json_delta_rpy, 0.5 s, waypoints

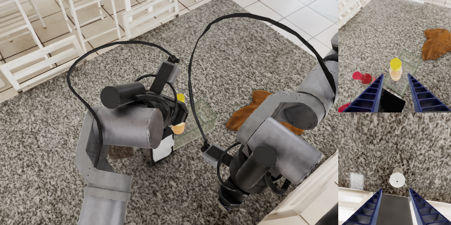R 186 -2 101, 7 9 -99, 20 -98 -7, 55. L 448 -1 205, 38 -66 -64, -87 -50 0, 49. Camera 121 230 770, 46 -30 -84, -55 -83 0

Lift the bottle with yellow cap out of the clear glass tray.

{"right": {"position": {"x": 30.6, "y": -24.9, "z": -3.6}, "rotation": {"roll": 0.3, "pitch": -6.1, "yaw": -1.9}, "grip": 0.29}, "left": {"position": {"x": 12.4, "y": -25.5, "z": -23.6}, "rotation": {"roll": 0.0, "pitch": 0.0, "yaw": -0.1}, "grip": 0.48}}
